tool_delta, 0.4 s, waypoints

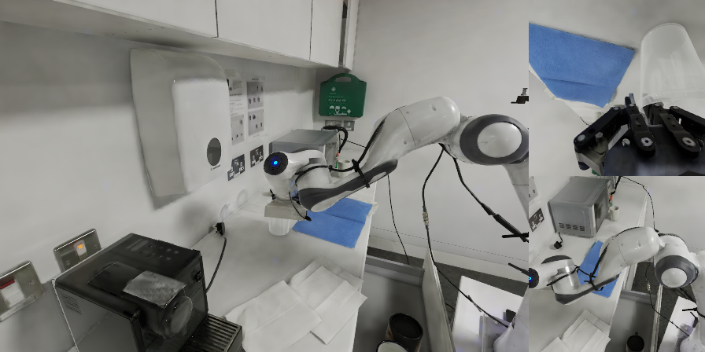R 101 443 884, 21 71 67, -96 4 27, 17. Camera 563, -1 34 94, 100 2 0

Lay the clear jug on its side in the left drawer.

R504508504497500503483
